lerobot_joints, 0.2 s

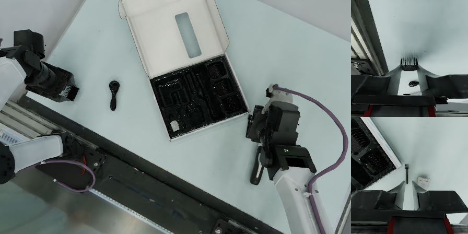R joints 22 93 57 -23 5 6, 339 -177 61, 51 12 -85, 26 -96 2, 22. L joints 35 79 43 -51 -10 -61, 165 419 36, -4 16 -99, 99 11 -2, 46. Camera 148 3 757, 14 8 -99, 46 -89 0
{"right_j1.pos": 22.0, "right_j2.pos": 92.5, "right_j3.pos": 57.1, "right_j4.pos": -23.3, "right_j5.pos": 4.9, "right_j6.pos": 5.7, "right_grip.pos": 25, "left_j1.pos": 35.4, "left_j2.pos": 78.7, "left_j3.pos": 43.3, "left_j4.pos": -51.0, "left_j5.pos": -9.5, "left_j6.pos": -60.8, "left_grip.pos": 52}

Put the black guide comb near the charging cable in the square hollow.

{"right_j1.pos": 22.4, "right_j2.pos": 92.7, "right_j3.pos": 58.1, "right_j4.pos": -23.3, "right_j5.pos": 5.1, "right_j6.pos": 6.0, "right_grip.pos": 25, "left_j1.pos": 33.3, "left_j2.pos": 74.6, "left_j3.pos": 50.6, "left_j4.pos": -61.7, "left_j5.pos": -9.3, "left_j6.pos": -61.0, "left_grip.pos": 39}
